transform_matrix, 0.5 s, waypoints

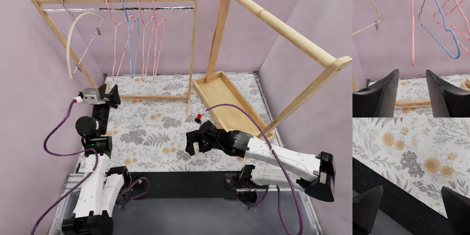R 139 -50 138, 41 51 -76, 41 -84 -34, 93. L 304 304 381, 92 -8 38, -9 -100 0, 43. Camera -131 25 852, 52 2 -86, 0 -100 -2
right matrix: 0.811 0.415 0.413 0.139 0.175 -0.845 0.506 -0.050 0.559 -0.338 -0.757 0.138; gripper: 0.093
left matrix: -0.376 -0.087 0.922 0.304 0.033 -0.996 -0.081 0.304 0.926 0.000 0.377 0.381; gripper: 0.043

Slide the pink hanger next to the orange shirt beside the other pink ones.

left matrix: -0.359 -0.098 0.928 0.342 0.052 -0.995 -0.085 0.298 0.932 0.018 0.362 0.376; gripper: 0.042
